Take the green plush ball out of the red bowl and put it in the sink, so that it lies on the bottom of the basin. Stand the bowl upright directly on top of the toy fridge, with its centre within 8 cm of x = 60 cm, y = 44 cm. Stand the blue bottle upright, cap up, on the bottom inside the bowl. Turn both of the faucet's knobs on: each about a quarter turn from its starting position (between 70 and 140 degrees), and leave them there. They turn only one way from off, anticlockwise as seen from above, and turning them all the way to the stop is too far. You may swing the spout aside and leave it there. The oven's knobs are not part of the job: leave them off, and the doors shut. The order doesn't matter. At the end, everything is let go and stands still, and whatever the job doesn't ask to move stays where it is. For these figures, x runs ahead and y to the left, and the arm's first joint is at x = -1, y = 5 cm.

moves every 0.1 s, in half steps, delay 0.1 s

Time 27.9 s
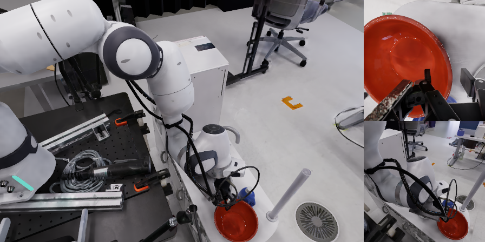C549 R541729344518594470453535581044e467576369

R499506498
hold
hold
hold
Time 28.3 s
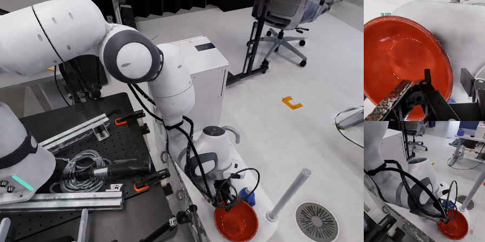C549 R541730344517594470453534581044e467577368

hold
hold
hold
hold
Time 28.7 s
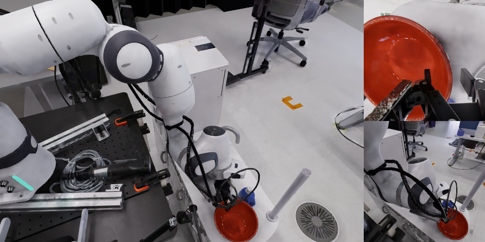C549 R541730344517594470453534581044e467577368

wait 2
R498496501500500500460
R498496501500500500460
R498496501500500500460
R498496501500500500468
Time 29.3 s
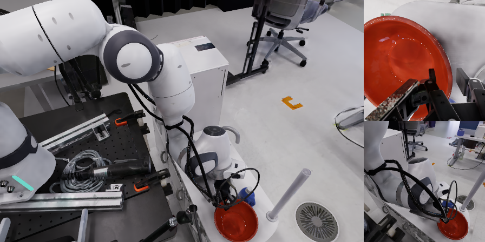C549 R541730344517594470453534581028e467577368

R498496501500500500476
R498496501500500500486
R498496501500500500493
R498498501500500500493
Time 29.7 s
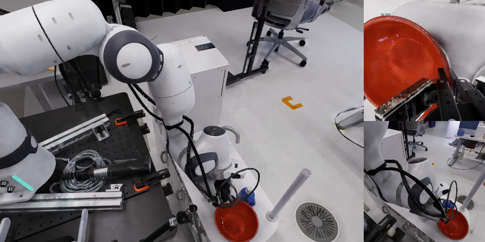C549 R541730344517594470453534581008e467577368

R498498501500500500493
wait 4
R497484497
R494468494
R490432486
R485398479500498500493
R484356476500496500493
